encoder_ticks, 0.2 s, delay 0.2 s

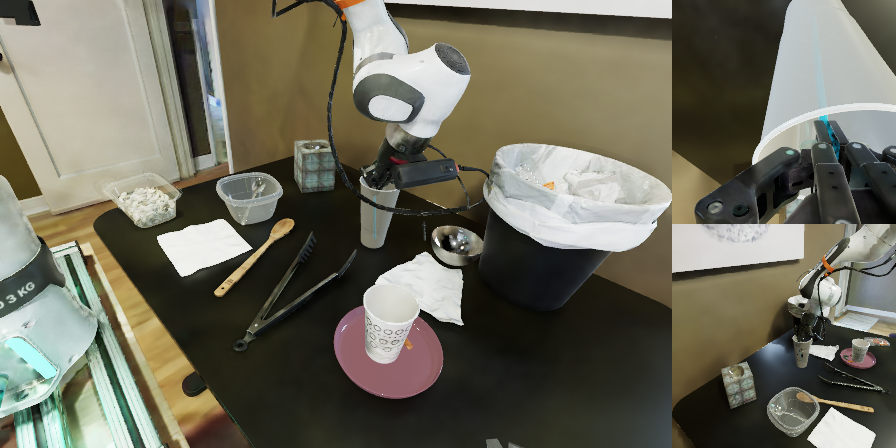R joints -12 36 6 -107 40 141 -113, 651 4 141, 14 43 -89, -96 30 -1, 7. Camera 90 -447 501, 58 60 -55, 74 -67 6
1913,2457,2118,828,2509,3657,759,7

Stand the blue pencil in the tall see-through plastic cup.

1915,2454,2114,827,2503,3650,767,22
